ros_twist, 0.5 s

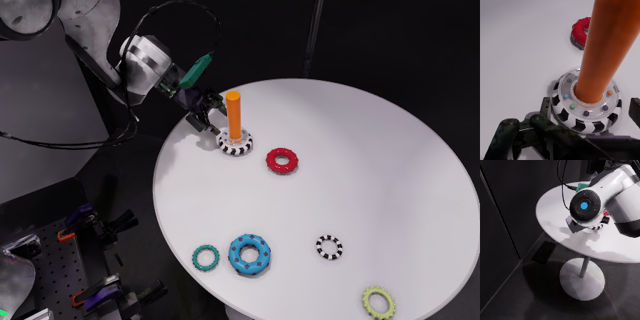R 638 166 69, 52 -61 -60, -76 -65 -1, 87. Camera 317 -470 691, 34 58 -74, 86 -51 0

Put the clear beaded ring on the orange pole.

twist: {linear: {x: -0.014, y: 0.018, z: 0.036}, angular: {x: 0.00, y: 0.00, z: 0.00}}
gripper: {position: 0.088}
